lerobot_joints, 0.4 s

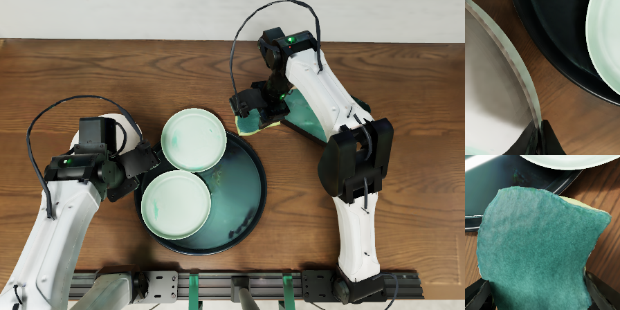R joints 19 137 127 -81 -17 -91, 417 -49 107, -13 26 -96, 92 38 -2, 55. L joints 3 72 49 -52 -6 61, 251 285 125, 25 14 -96, -79 -54 -29, 3. Camera 63 32 788, 34 -2 -94, 0 -100 2
{"right_j1.pos": 19.0, "right_j2.pos": 136.9, "right_j3.pos": 126.8, "right_j4.pos": -81.3, "right_j5.pos": -16.9, "right_j6.pos": -91.1, "right_grip.pos": 57, "left_j1.pos": 3.4, "left_j2.pos": 72.0, "left_j3.pos": 49.5, "left_j4.pos": -52.1, "left_j5.pos": -6.1, "left_j6.pos": 61.1, "left_grip.pos": 3}

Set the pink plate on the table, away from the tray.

{"right_j1.pos": 19.0, "right_j2.pos": 136.9, "right_j3.pos": 126.8, "right_j4.pos": -81.3, "right_j5.pos": -16.9, "right_j6.pos": -91.1, "right_grip.pos": 18, "left_j1.pos": 24.0, "left_j2.pos": 88.5, "left_j3.pos": 61.8, "left_j4.pos": -44.3, "left_j5.pos": -4.4, "left_j6.pos": 76.4, "left_grip.pos": 0}
